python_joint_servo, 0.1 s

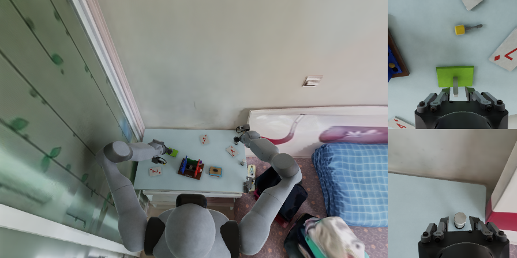R joints 32 53 -99 63 119 -27 4, 714 -299 74, 51 10 -86, 18 -98 -1, 41. L joints -44 -61 124 -83 51 -8 5, 623 195 47, 46 -18 -87, 38 93 0, 30. Camera -103 -24 1396, 56 3 -83, 3 -100 -2
right.servo_j([0.554, 0.927, -1.730, 1.091, 2.086, -0.471, 0.062])
right.gripper.move(0.041)
left.servo_j([-0.776, -1.060, 2.165, -1.451, 0.894, -0.133, 0.087])
left.gripper.move(0.030)

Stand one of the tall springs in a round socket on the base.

right.servo_j([0.541, 0.938, -1.731, 1.066, 2.085, -0.469, 0.051])
right.gripper.move(0.039)
left.servo_j([-0.760, -1.069, 2.159, -1.434, 0.892, -0.129, 0.081])
left.gripper.move(0.026)
